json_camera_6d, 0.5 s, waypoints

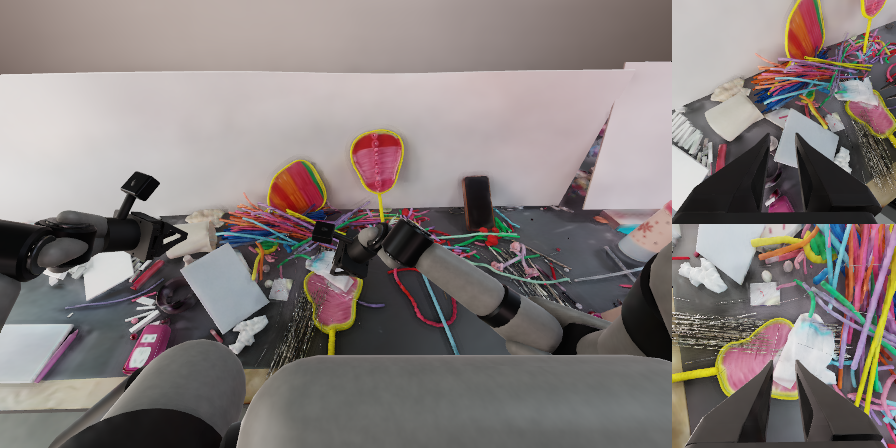R -1 105 609, -53 50 68, 19 -72 67, 26. L -332 20 526, 32 2 95, 91 29 -31, 30. Base. Camera 592, 0 -70 -71
{"right": {"position": [-0.001, 0.105, 0.609], "rotation": [-0.827, -0.484, -0.287, 0.188, -0.718, 0.670], "gripper": 0.026}, "left": {"position": [-0.332, 0.020, 0.526], "rotation": [0.280, -0.958, -0.070, 0.907, 0.287, -0.309], "gripper": 0.030}, "base": [0.000, 0.000, 0.000]}

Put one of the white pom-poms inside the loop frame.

{"right": {"position": [-0.128, 0.127, 0.615], "rotation": [-0.813, -0.467, -0.347, 0.146, -0.741, 0.656], "gripper": 0.026}, "left": {"position": [-0.332, 0.020, 0.526], "rotation": [0.280, -0.957, -0.070, 0.907, 0.288, -0.308], "gripper": 0.030}, "base": [0.000, 0.000, 0.000]}
